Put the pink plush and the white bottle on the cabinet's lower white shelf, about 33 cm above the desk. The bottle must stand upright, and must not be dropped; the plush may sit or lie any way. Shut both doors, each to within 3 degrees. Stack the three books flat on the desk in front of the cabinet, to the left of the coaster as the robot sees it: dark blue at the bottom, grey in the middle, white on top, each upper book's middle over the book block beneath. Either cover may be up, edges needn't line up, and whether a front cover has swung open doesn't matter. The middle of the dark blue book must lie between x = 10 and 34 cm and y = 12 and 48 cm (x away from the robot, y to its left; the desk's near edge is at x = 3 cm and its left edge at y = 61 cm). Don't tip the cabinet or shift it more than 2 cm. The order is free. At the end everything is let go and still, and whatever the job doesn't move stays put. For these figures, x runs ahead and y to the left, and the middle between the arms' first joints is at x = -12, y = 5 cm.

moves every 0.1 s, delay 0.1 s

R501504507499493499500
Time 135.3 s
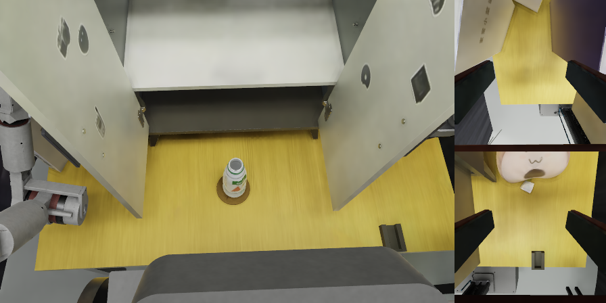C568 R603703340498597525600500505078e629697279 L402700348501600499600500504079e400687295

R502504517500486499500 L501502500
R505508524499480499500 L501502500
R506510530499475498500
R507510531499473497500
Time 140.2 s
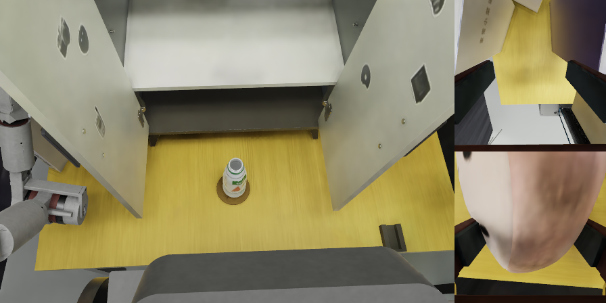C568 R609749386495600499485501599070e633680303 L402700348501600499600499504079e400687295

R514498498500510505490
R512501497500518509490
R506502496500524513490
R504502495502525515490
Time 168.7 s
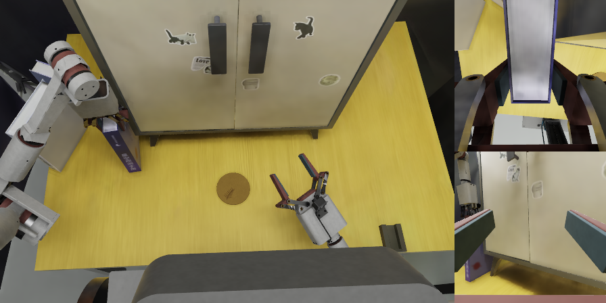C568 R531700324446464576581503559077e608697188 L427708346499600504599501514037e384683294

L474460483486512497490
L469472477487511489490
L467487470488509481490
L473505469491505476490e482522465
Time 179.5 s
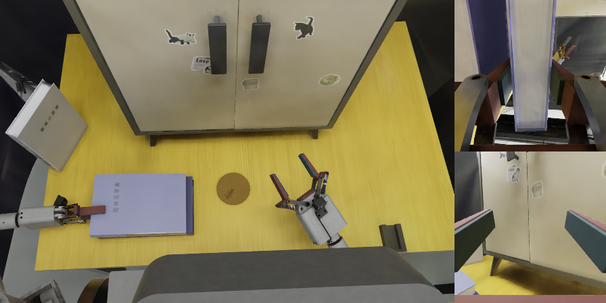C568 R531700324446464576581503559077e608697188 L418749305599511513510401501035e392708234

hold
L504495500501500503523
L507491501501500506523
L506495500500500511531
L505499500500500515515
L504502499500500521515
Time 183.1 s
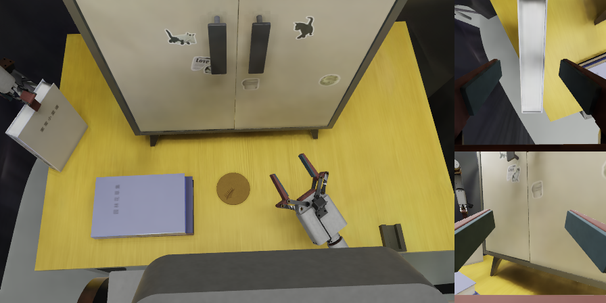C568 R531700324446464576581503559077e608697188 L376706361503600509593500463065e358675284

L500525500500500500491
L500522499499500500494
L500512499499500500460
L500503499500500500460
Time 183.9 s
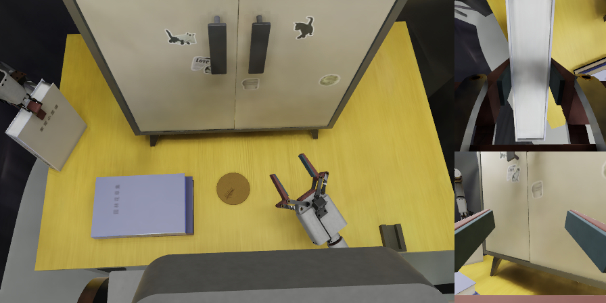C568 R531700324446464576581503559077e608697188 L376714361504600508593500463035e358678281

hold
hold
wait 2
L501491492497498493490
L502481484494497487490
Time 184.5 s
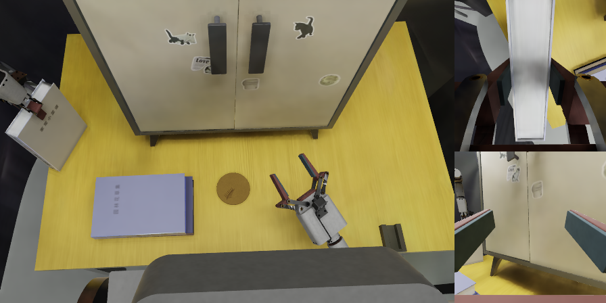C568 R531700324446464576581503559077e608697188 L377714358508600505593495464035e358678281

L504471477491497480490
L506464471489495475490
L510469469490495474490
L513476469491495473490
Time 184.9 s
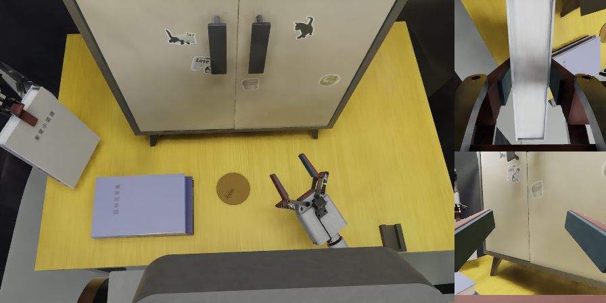C568 R531700324446464576581503559077e608697188 L380701346541591494587459473035e360679280

L523500467492493472490
L532522467494492473490
L536533464495492473490
L537536464495491472490
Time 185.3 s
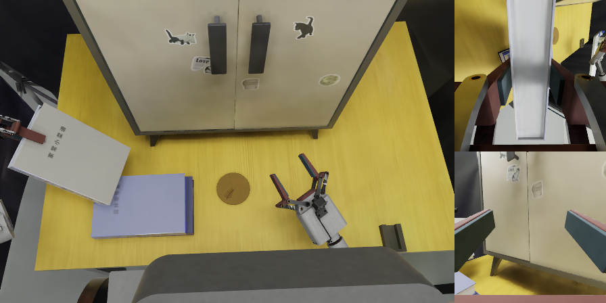C568 R531700324446464576581503559077e608697188 L393706333576565494564425486035e370690270

L537537463494491472490e546537455
L538536463494491472490e548531456
L537535465496491475490
L535535465496491479490
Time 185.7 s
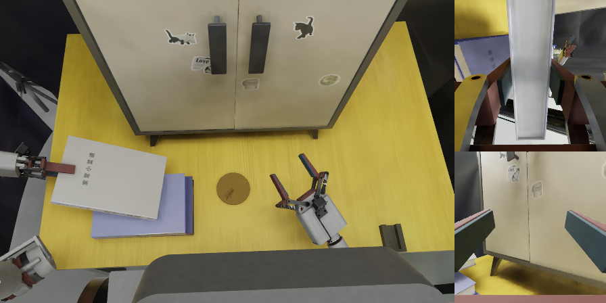C568 R531700324446464576581503559077e608697188 L409721318595530504530405497035e388704252

L526531472497492488490
L516527480499494495490
L508523489500497495490
L503522495500499494490
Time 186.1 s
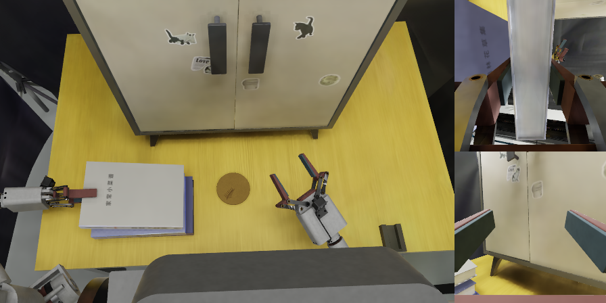C568 R531700324446464576581503559077e608697188 L417733310598516513516401500035e398708241

L500519498500500495490
L498516500500500495490
L499507500500500497490
hold
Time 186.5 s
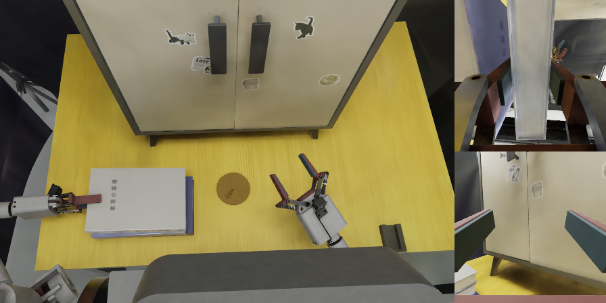C568 R531700324446464576581503559077e608697188 L417740310599510513510401500035e397708241

hold
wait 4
L504496501500500503527
L507492501500500506527
L507495500500500512531
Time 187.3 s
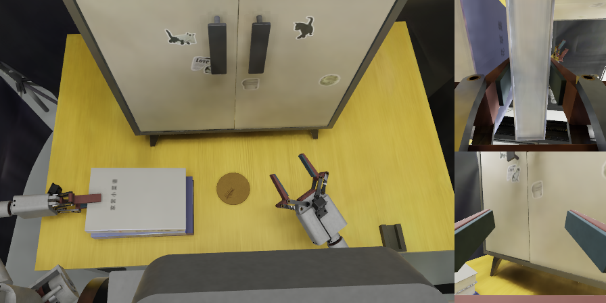C568 R531700324446464576581503559077e608697188 L418738311598514513514401500054e398709239

L505500500500500517513
L502502499501500523513
L500504499501500527510
L484502499500500516507
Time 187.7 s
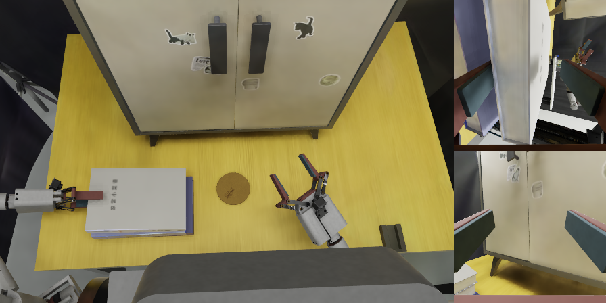C568 R531700324446464576581503559077e608697188 L419739311588547513547412502074e401709236

L468500499500501504500
L462492501500500504500
L463483501500500506500
L472482501501500506500
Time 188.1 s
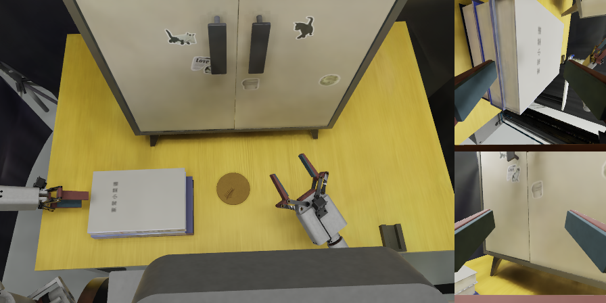C568 R531700324446464576581503559077e608697188 L406735310584552512553415502075e395708236

L479483501501499506500
L489491501500500504500
L497499501e502500505
Le504501504
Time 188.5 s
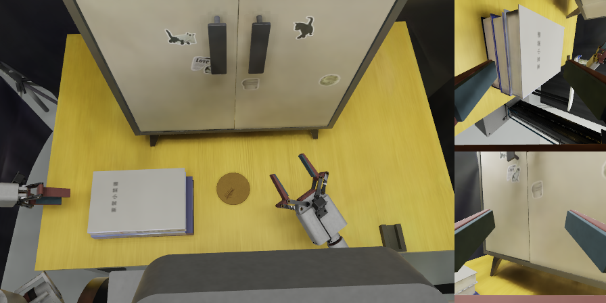C568 R531700324446464576581503559077e608697188 L400730310581558512558418502075e390707238

hold
hold
hold
hold
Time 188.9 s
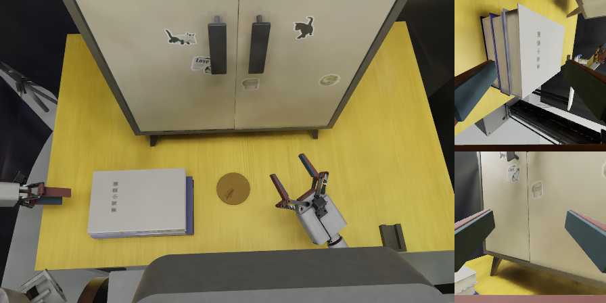C568 R531700324446464576581503559077e608697188 L400730310581557512558418501075e391707239

hold
hold
hold
hold
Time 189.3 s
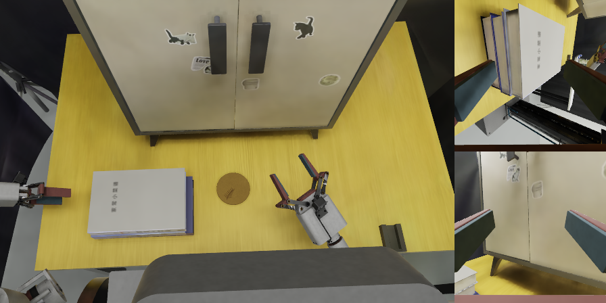C568 R531700324446464576581503559077e608697188 L400731310581558512558418501075e391707239

hold
hold
hold
hold
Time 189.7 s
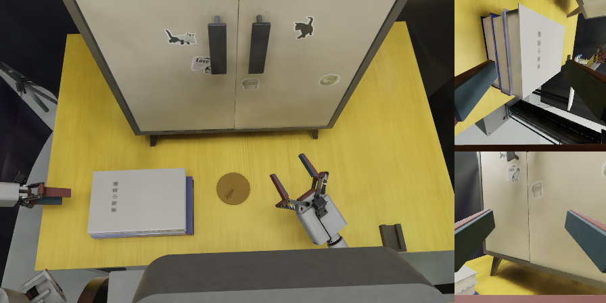C568 R531700324446464576581503559077e608697188 L400731310581558512558418501075e391707239

hold
hold
hold
hold
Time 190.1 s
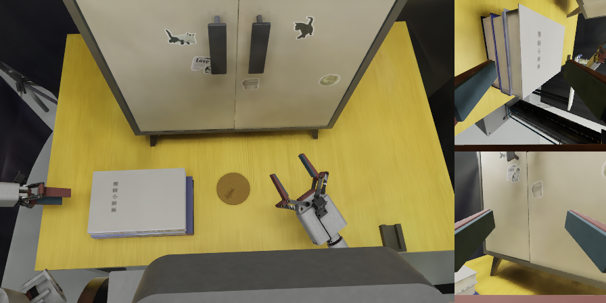C568 R531700324446464576581503559077e608697188 L400731310581558512558418501075e391707239

done
